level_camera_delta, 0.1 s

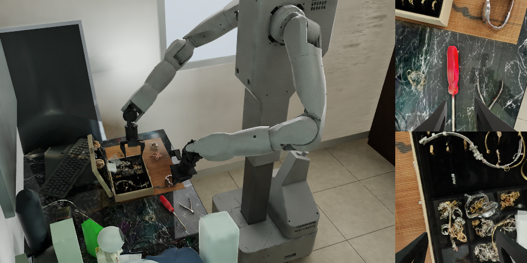R -308 1199 1538, 4 94 -34, -99 -1 -16, 70. L -89 1162 1316, -35 92 18, 82 21 53, 29. Base. Camera 1304, 0 56 83, 100 0 0

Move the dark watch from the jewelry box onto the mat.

R490507493501505499501 L500500500500500500501 B500500500
